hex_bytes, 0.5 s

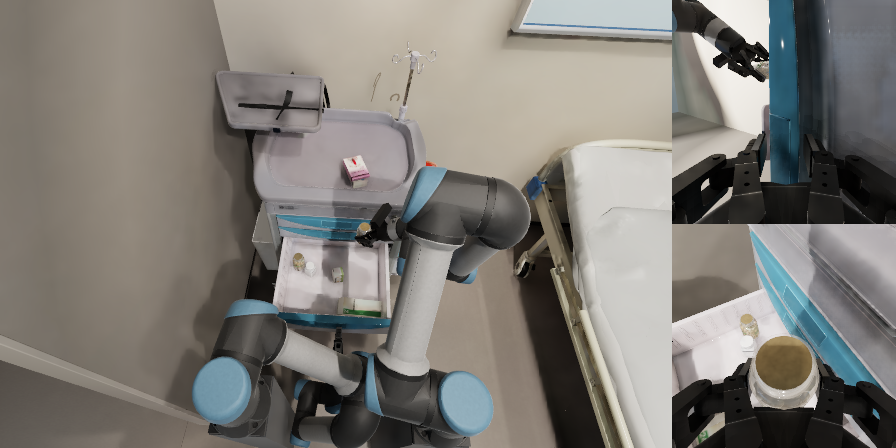R 126 1057 690, -58 72 37, 54 0 84, 48. L 46 1315 420, 4 -57 82, 3 82 57, 34. Camera 1008, 2 82 57, 100 -3 0

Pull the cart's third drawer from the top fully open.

800800800800800800E6F7FF7E77DB8008008009A0
